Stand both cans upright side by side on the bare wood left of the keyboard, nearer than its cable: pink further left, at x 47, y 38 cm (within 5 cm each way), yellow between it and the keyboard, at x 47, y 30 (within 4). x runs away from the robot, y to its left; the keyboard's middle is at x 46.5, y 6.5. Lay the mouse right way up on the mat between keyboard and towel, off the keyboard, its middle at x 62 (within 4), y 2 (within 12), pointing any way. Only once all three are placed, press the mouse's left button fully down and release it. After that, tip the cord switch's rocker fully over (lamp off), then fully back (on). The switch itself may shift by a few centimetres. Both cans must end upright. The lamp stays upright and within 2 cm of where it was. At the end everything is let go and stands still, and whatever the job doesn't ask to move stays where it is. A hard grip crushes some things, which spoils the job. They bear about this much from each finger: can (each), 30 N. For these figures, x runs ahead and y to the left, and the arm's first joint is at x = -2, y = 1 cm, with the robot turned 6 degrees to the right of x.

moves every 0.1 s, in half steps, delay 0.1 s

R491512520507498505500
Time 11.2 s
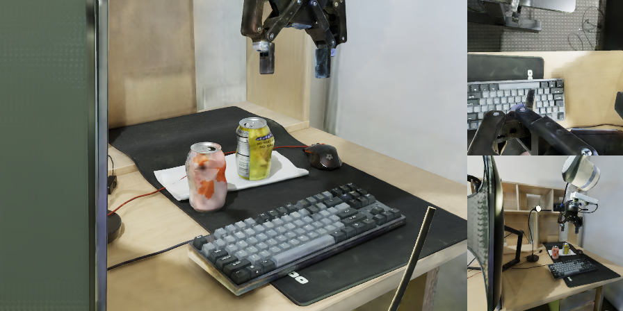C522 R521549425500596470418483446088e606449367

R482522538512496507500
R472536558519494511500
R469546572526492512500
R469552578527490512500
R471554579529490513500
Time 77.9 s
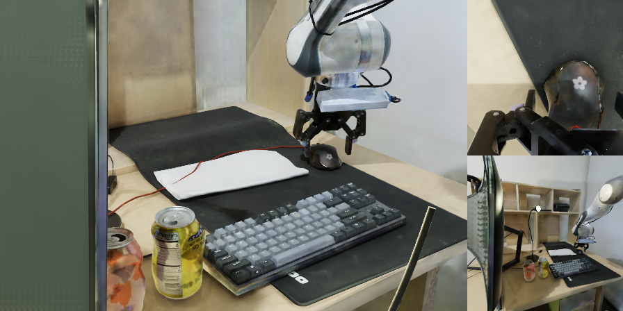C522 R551620539499599511401501484088e578497432

R493516525
R493514519
R496508511
R498500506
R499496502
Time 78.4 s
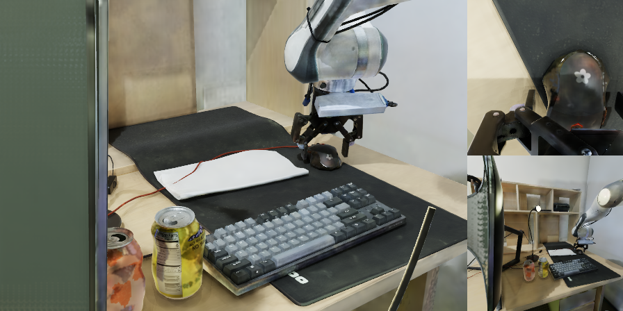C522 R550623542498599514402500483088e578500433

R501494498
R501494496
R504496495
R504496495
R504496495
R502496494
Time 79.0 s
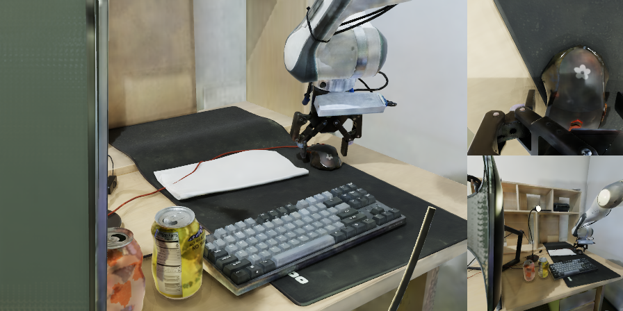C522 R550622543498599514402500483088e578500433

R500498494
R500498494
R500498494
R500498494
R500498494
R501498492
R503498492
R503498492
R502498494
R502496494
R501496496
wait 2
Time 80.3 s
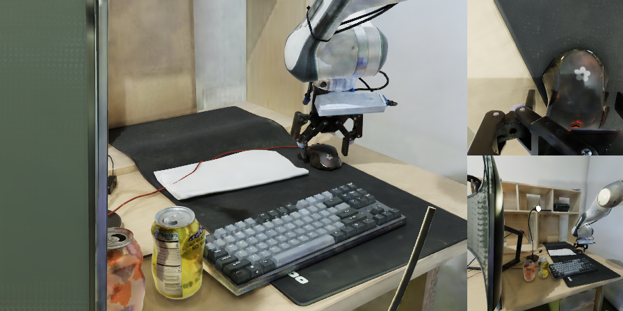C522 R550622542498599514402500483088e578499433

hold
hold
hold
R500502500500500500460
R499502502500500500460
R499502502500500500460
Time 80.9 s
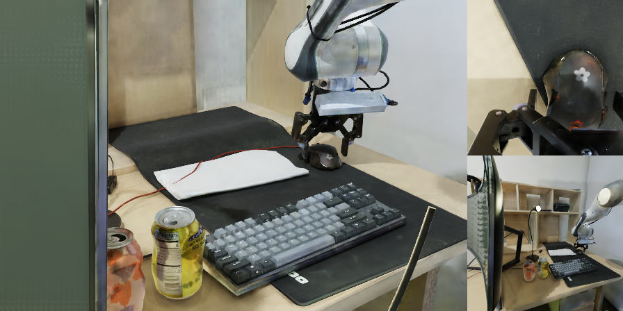C522 R550622542498599514402500483080e578499433

R499502502500500500460
R499502502500500500460
R499502502500500500460
R499502502500500500460
hold
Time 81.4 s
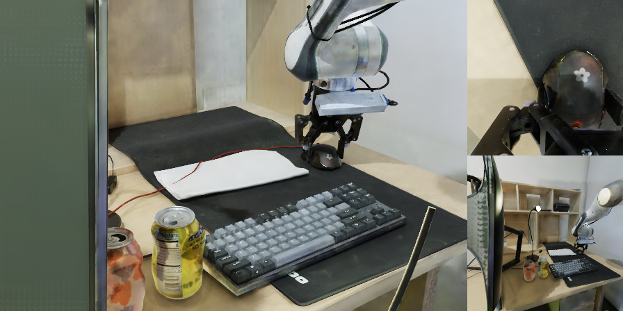C522 R550622542498599514402500483068e578498432

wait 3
R497482497
R493464489
R485452471
R479442454500504500490
R474452433500508500490
R471462417500512500490
R468474407500514500490
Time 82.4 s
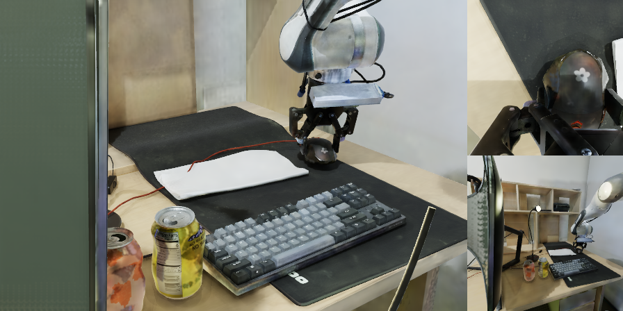C522 R545616535498599512401500484068e576493428

R468482407503514499490
R469486410504516500490
R470486412506516500490
R470484412506516500490
R472482415506516500490
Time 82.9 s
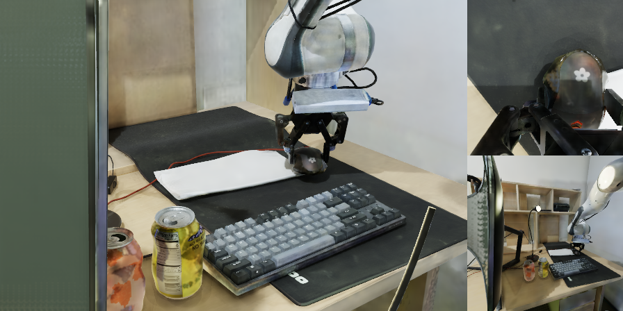C522 R538616519500599511400501491068e572485420

R471482417506514500490
R472484419508514503490
R480484444508510503490
R486494452508508503490
R489498462508506501490
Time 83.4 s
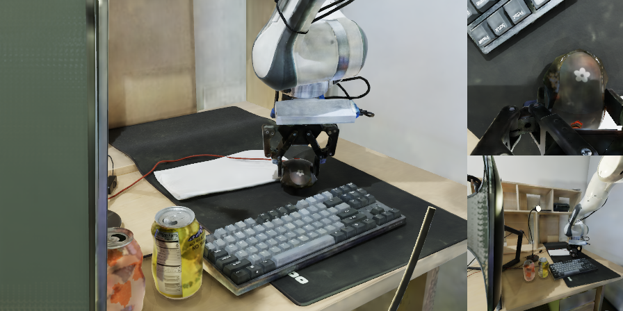C522 R532617505501599511400501497068e568480413

R489502466508506501490
R490500475508504501490
R490502481508504503490
R491500488508504503490
R492500493508504503490
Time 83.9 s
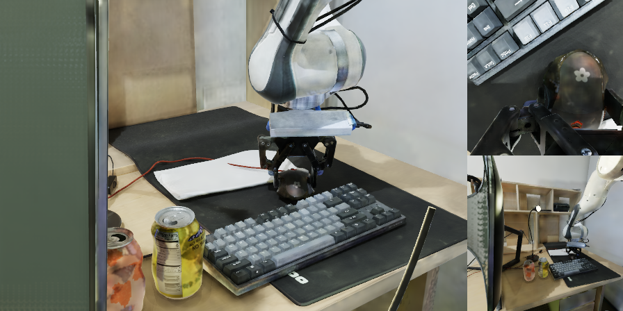C522 R531620499502599511400502499068e567479411

R491502495508502503490
R489504496508502503490
R488502498508502503490
R489504502508502503490
R488506504507502505490
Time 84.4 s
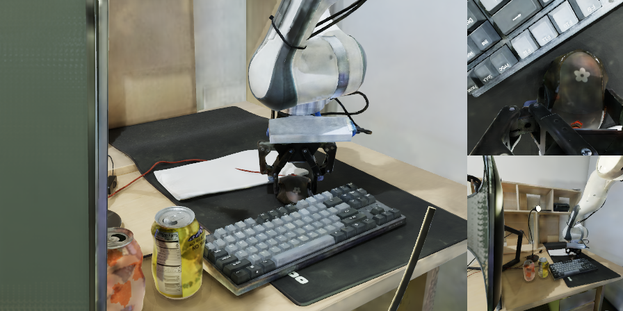C522 R530621496502599511400502499068e566479410

R489506507507502505490
R488504509507502505490
R488504509505502504490
R488502510505502504490
R488502510505502504490
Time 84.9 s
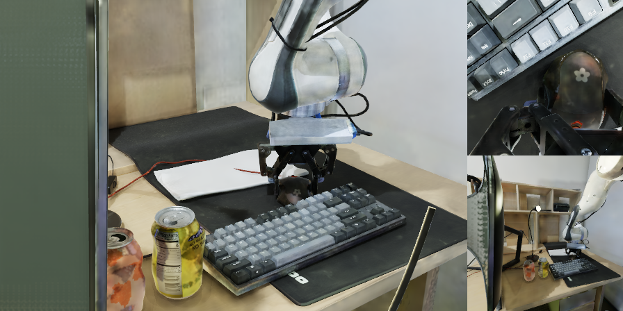C522 R530621496502599511400502499068e566479410

R488502509505502504490
R493504506
R498502506
hold
hold
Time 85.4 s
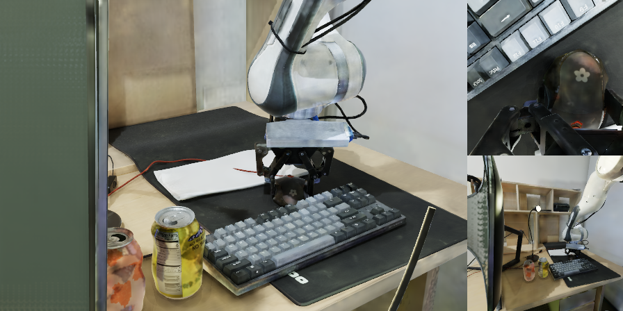C522 R529622497500599514400500500068e566480410

hold
hold
hold
hold
R498498499501500498520
R498498499501500498520
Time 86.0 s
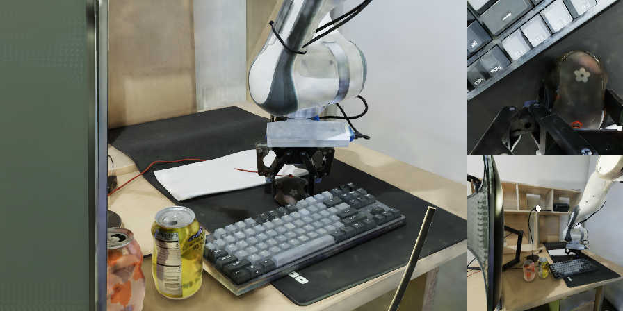C522 R529622497500599514400500500068e566480411

R498498499501500498520
R500498500501500498514
hold
hold
hold
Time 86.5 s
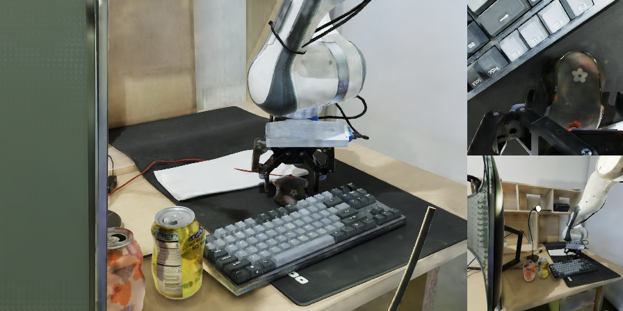C522 R529622497500599514400500500088e566480410

hold
R504500501
hold
hold
hold
